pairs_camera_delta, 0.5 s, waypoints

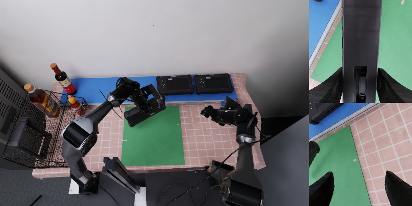R 254 56 851, -32 2 95, 85 45 28, 59. L -48 16 905, 21 37 91, 49 76 -42, 37. Camera 965, -2 -51 -86

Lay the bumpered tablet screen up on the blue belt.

R: position x=+1 y=-1 z=+0 rotation rx=+0.1 ry=+0.2 rz=+0.0 grip=+1 | L: position x=-3 y=-7 z=-3 rotation rx=-0.6 ry=+0.4 rz=-8.1 grip=-37
